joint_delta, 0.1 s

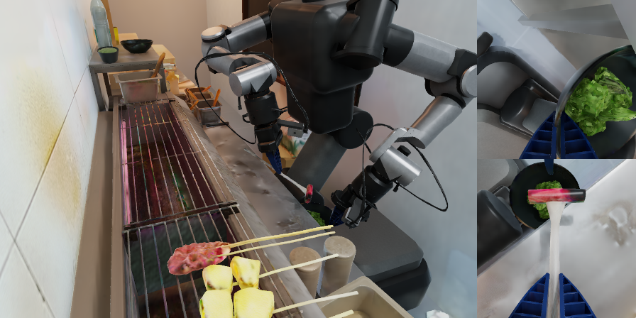R joints -85 -14 80 -97 97 -71 49, 170 130 117, -24 19 -95, 63 77 -1, 9. L joints 61 26 -7 -117 -123 -33 -105, 15 236 -57, 34 -30 -89, 67 -59 45, 3. Camera 552 832 583, -30 -83 -48, -94 34 -1

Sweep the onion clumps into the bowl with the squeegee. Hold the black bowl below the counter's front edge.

R492498507498496507502491 L500500500500500500500497
